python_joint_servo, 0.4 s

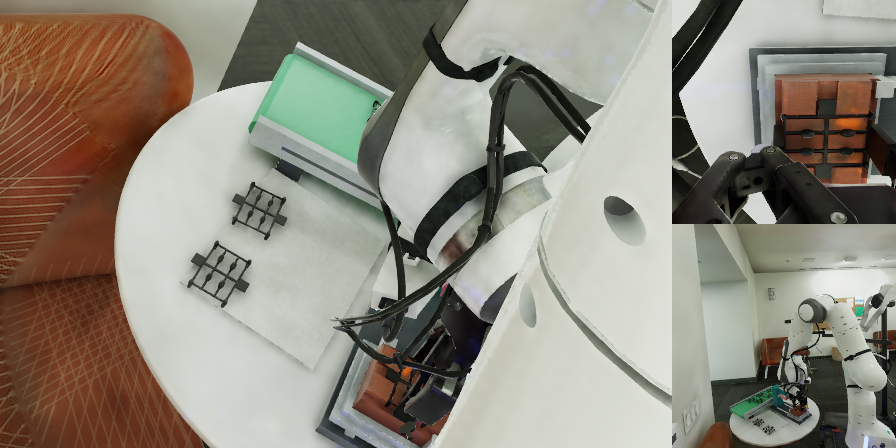R joints 4 19 -40 -151 39 163 57, 292 -286 62, 0 0 -100, 77 -64 0, 62. Camera 0 197 702, 52 -50 -69, -30 -86 40
arm.servo_j([0.070, 0.335, -0.704, -2.643, 0.681, 2.840, 0.989])
arm.gripper.move(0.062)

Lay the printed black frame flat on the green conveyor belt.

arm.servo_j([0.227, 0.249, -0.884, -2.674, 0.501, 2.796, 1.087])
arm.gripper.move(0.021)
